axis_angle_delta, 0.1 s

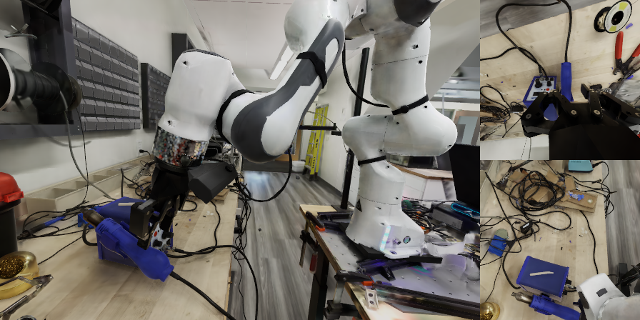R 585 225 136, 30 -7 -95, 24 97 0, 58. Camera 417 566 361, 2 -98 -19, -100 -3 5

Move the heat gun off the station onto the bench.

position: 0.1 0.0 -0.3; rotation: -0.78 0.49 -0.39 0.2; gripper: 5.7
